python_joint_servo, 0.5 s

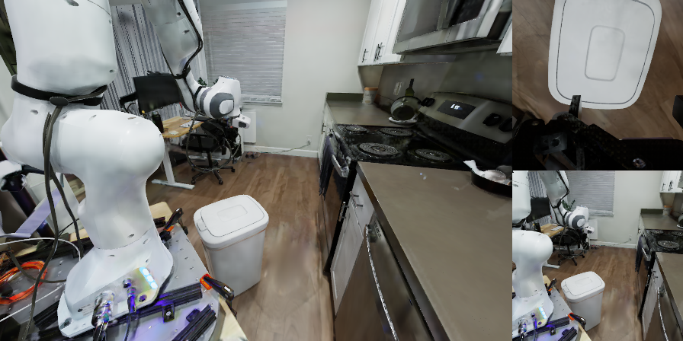R joints 41 13 -6 -136 17 153 17, 433 303 35, 1 14 -99, -4 99 14, 87. Camera 35 -416 401, 54 70 -46, 79 -61 0
arm.servo_j([0.708, 0.226, -0.113, -2.376, 0.301, 2.672, 0.292])
arm.gripper.move(0.087)

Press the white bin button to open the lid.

arm.servo_j([0.993, 0.703, -0.089, -2.273, 0.461, 2.980, 0.575])
